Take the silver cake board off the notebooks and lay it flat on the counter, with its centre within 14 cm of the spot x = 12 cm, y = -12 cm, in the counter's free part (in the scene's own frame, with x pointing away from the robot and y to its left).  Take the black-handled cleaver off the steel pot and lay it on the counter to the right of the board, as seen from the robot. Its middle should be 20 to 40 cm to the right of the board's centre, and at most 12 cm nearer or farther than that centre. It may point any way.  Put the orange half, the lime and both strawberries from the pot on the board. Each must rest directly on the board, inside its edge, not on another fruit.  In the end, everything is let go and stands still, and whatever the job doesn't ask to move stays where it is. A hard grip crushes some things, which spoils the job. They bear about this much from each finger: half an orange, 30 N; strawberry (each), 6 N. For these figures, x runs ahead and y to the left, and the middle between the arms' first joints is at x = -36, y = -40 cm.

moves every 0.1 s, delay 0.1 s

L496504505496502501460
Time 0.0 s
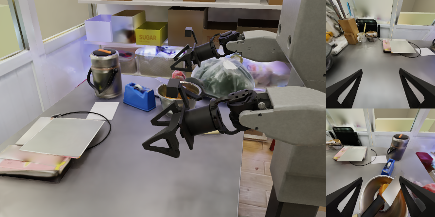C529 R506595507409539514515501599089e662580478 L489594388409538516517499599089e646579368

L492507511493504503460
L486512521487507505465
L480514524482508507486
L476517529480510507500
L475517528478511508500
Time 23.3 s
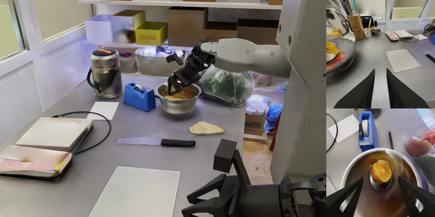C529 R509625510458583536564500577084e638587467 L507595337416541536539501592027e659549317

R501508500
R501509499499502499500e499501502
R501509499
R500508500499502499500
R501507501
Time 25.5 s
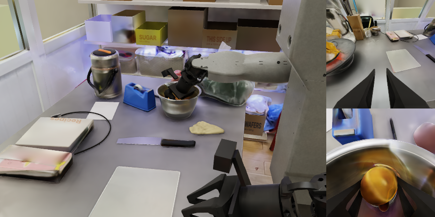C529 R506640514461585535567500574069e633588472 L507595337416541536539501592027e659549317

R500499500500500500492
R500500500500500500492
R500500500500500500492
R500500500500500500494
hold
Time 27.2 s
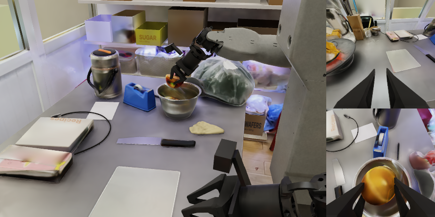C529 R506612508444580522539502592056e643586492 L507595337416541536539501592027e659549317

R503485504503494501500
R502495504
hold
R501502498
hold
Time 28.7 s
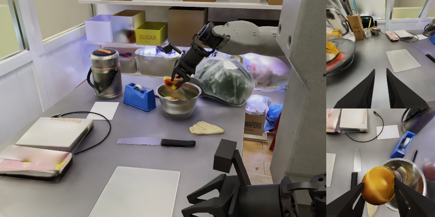C529 R504608489441581505510502599056e638583516 L507595337416541536539501592027e659549317

R473490440504471501500e429480558
R471493433503468500500e418476553
R470496425503465500500e405471549
R468498418503461499500e392465544
R466502411504457499500e379458539
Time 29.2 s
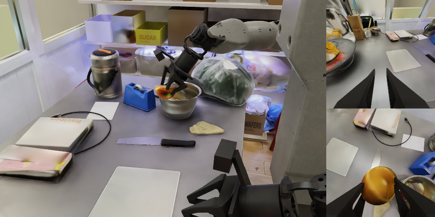C529 R497606466442581487478500598056e617578533 L507595337416541536539501592027e659549317

R465505404504452499500e368452531
R463508396505447498500e356444522
R461511389505443498500e343435513
R458514384507438499500e332424501
R457516377507434498500e321414487
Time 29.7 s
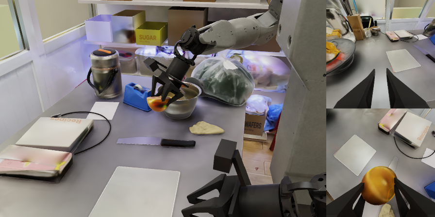C529 R491607446449581470452502588056e596573537 L507595337416541536539501592027e659549317

R454518369508429498500e312405470
R453521361509424498500e306397450
R450529357510420499500e305394427
R448537352512416500500e308393403
R448556360513419500500e326407387
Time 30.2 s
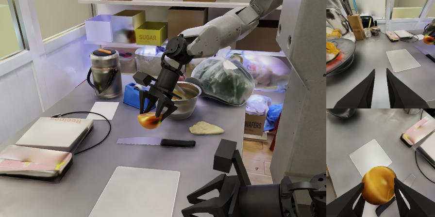C529 R486609423460579453429505570056e574567533 L507595337416541536539501592027e659549317

R448574369514422501500e345421371
R452586389515429502500e370437370
R455592410516438503500e396452372
R461584433516447504500e420463385
R468575453515456504500e441473400
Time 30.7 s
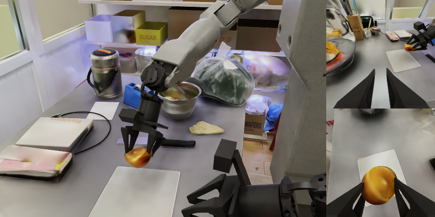C529 R480623396479578441409506540056e552560517 L507595337416541536539501592027e659549317

R474559469514464503500e455477419
R479540481512473503500e468482438
R483522488508482503500e479486458
R487505493504492502500e489491478
R492498497501499502500
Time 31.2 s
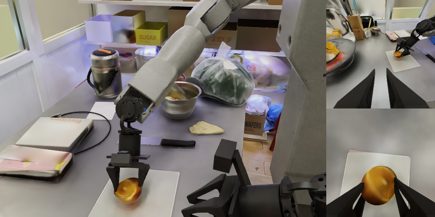C529 R474640386497584446400501507056e539554495 L507595337416541536539501592027e659549317

R498500502
R499501502
R498501503
R498500502
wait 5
R500500500500500501535
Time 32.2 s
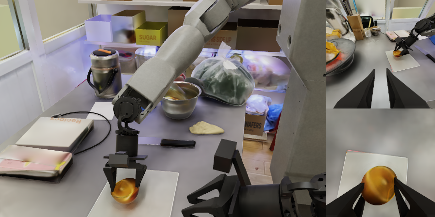C529 R473640386497584447400500507056e538554494 L507595337416541536539501592027e659549317

R500500500500500500535
R500500501501500500523
R500500500501500500505
hold
hold
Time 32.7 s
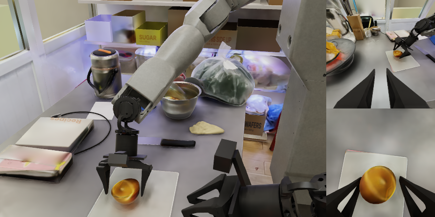C529 R472640386496585447400500507089e538553495 L507595337416541536539501592027e659549317

hold
R500486500
R500471500
R500450504
R498437511e495487533
R503442531500505500500e505491547
R510456547502509499500
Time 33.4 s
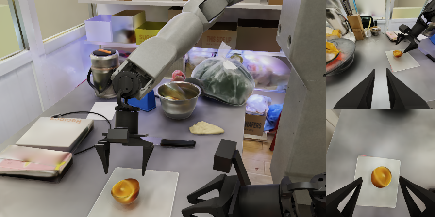C529 R473619387496585447400500508089e537550504 L507595337416541536539501592027e659549317

R521479564504514496495
R524491573504518496495
R526500578505521495492e547514561
R531505581505523494492e540496567
R532505582505523494492e530475570
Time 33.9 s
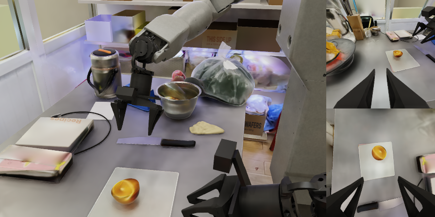C529 R480609414486588454405502532080e547549528 L507595337416541536539501592027e659549317

R530503586506524494492e527464571
R525497592507526495492e532463569
R523495596507527496492e540468565
R528498598507528495492e550475561
R533502598507528494492e557479556
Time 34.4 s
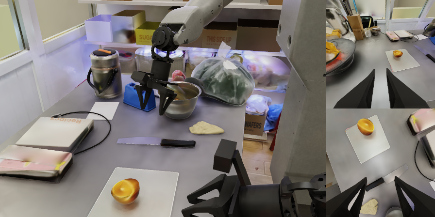C529 R489609444478591466421504561064e560541552 L507595337416541536539501592027e659549317

R536503597507528493492e560480552
R536503597507529493492e561477549
R534502597507528494492e559472546
R534502596506528494492e557468542
R531508588505524495495e551470535
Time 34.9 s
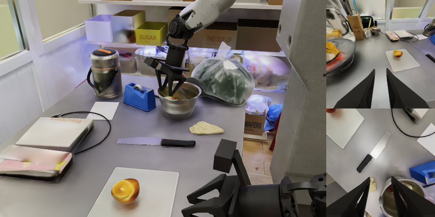C529 R501610478476595482447503585049e579533570 L507595337416541536539501592027e659549317

R527514580505520496500e545473528
R521524559504513498500e531483517
R515532535501505498500
R506536511
R502537505
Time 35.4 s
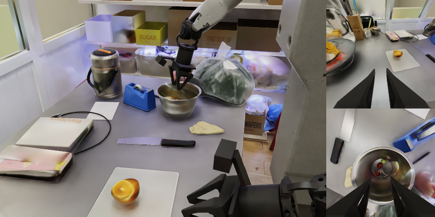C529 R510620505477597492467500594046e594525579 L507595337416541536539501592027e659549317

R500535500
R502533495
R501519495
R500507496
R500501498
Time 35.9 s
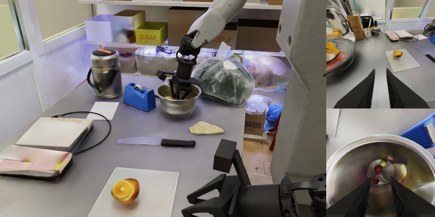C529 R510634506478597492467500594046e592530576 L507595337416541536539501592027e659549317

hold
hold
R498502498499504501500
R497504497498508501500
R498508494496513500500
R499512492495515499500
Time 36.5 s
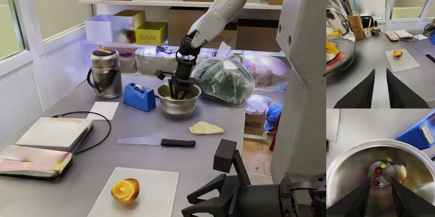C529 R508634505475597492477502597046e592531575 L507595337416541536539501592027e659549317

R500514492495514499500
R499513493496513499500
R500516495497509499500
R501520496498504499500
R502521498
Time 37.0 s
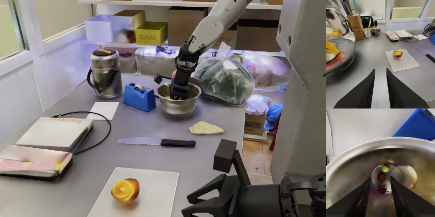C529 R507639503474596491495508600046e592536573 L507595337416541536539501592027e659549317

R502521499
R502513498500500500495
R502506498500500500495
R501501499500500500495
R500501499500500500495
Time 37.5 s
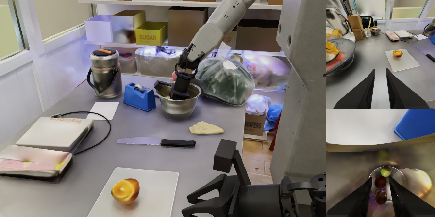C529 R507646504475596491496508600041e591539571 L507595337416541536539501592027e659549317

R500501499500500500495
R500501499500500500495
R500500498500500500495
R501500499500500500495
R501500499500500500495
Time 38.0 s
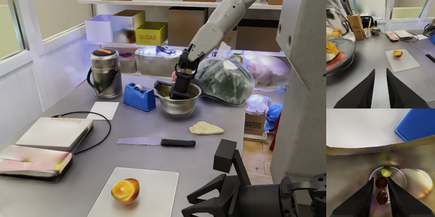C529 R507646503474596491496508600032e591539571 L507595337416541536539501592027e659549317

R501501500500500500495
R501501500500500500495
R500500500500500500495
hold
hold
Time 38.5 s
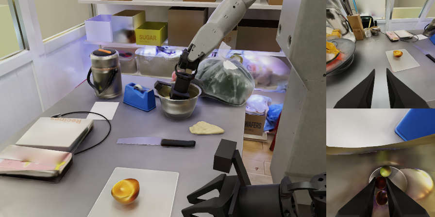C529 R507646503474596491496508600023e591538571 L507595337416541536539501592027e659549317

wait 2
R501489500
R500478500
R500462501
R496451505
R495446505
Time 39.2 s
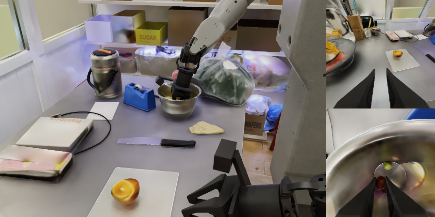C529 R509637502475596490496509600023e593536573 L507595337416541536539501592027e659549317

R497448505e510483512
R499459504e509487509
R501472503
R506490501
R501496502
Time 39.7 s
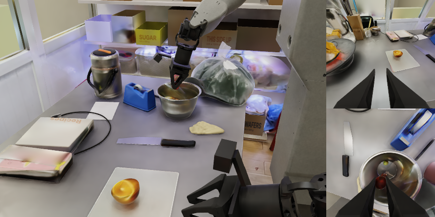C529 R507617502474596490496509600023e596529578 L507595337416541536539501592027e659549317

R499498502
R500498502
R500498501
hold
hold
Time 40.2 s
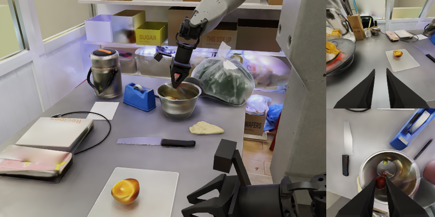C529 R507616503474596491496509600023e595528578 L507595337416541536539501592027e659549317

hold
R495498487500494500500
R490495474499488501500
R480493455497480504500
R476492444496476505500
R475494441497474504500
R475495441497474504500
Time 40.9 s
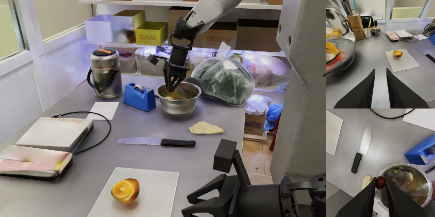C529 R502614486475595480467511594023e586532573 L507595337416541536539501592027e659549317

R474496443497474505500e450499477
R475498444497474505500e447493476
R472498444497471506500e444491473
R467497442498470507500e442492467
R468496441497472507500
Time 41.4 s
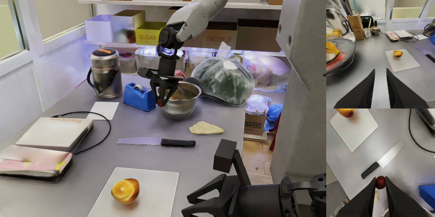C529 R492615458484592464424512564023e563532560 L507595337416541536539501592027e659549317

R472499443497473506500
R475503447497473505500
R475503447497473506500e463506456
R473503446497473506500e468512451
R479508444496474505500
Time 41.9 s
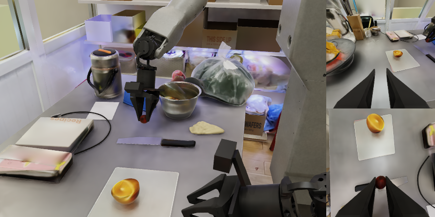C529 R478615434495588454403506522023e542530541 L507595337416541536539501592027e659549317

R486520443497473503500
R480520441497472505500e473517432
R476532445498476505500e485531428
R482549449498481503500e495541423
R498563464499487500500e506545434
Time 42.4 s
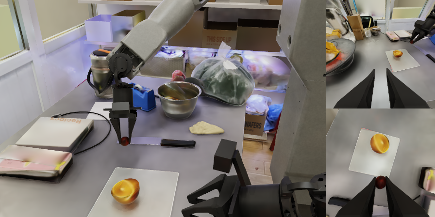C529 R469623415505587451401500489023e532535520 L507595337416541536539501592027e659549317

R506567475500493498500e515545444
R509549485e516535463
R509529492
R503511497
R496502499
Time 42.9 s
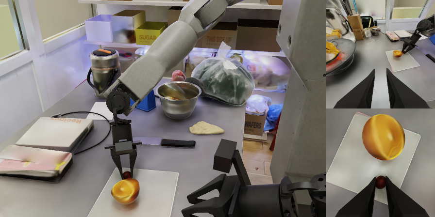C529 R471645407512586451402502480023e536550500 L507595337416541536539501592027e659549317

R498500499
hold
hold
R500500499500499501522
R500500499500499501522
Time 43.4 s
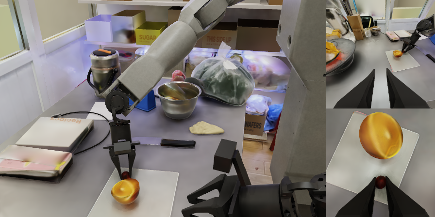C529 R471645407511587451402502480027e536550500 L507595337416541536539501592027e659549317

R500500499500500500514
hold
hold
hold
hold
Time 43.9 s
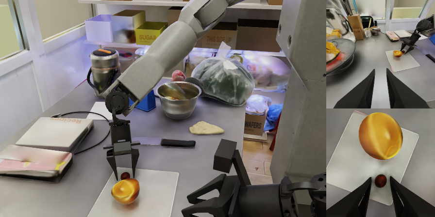C529 R470645407511587451402501480044e536550501 L507595337416541536539501592027e659549317

R501485500
R501471500
R499449506
R498437513e501487539
R504436528500498501500e505486548
R512446537500495501500
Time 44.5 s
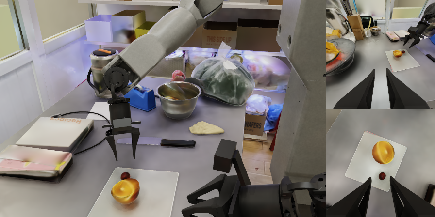C529 R471623407511586450402500479044e535545511 L507595337416541536539501592027e659549317

R525468555502490499500
R525479565501487500500
R525490572501485501500
R527496574501484501500e528490552
R528500573501484500500e532494547
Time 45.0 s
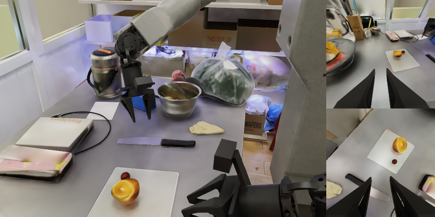C529 R483609432522586454409500457044e541536536 L507595337416541536539501592027e659549317

R531503569500484500500
R533506568501483499500
R532503569501484500500
R527499568501484501500e535492536
R528498569500484500500e537493533
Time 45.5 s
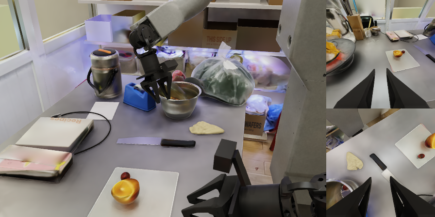C529 R499610465535586464428500431044e555531556 L507595337416541536539501592027e659549317

R530502566500485500500
R536507567501484499500
R530511560501487499500
R523515553501491500500
R518524537501495500500
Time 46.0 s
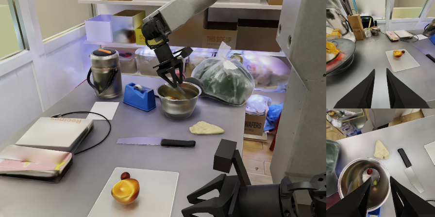C529 R512611495543587474449499414044e570526569 L507595337416541536539501592027e659549317

R515532524e517513502
R513537512e512520496
R513540504
R512538499
R508533496
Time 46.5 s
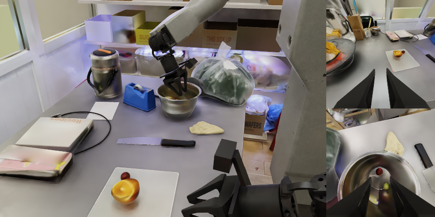C529 R517626504543587476451500413044e576531570 L507595337416541536539501592027e659549317

R505519497
R503507499
hold
hold
hold
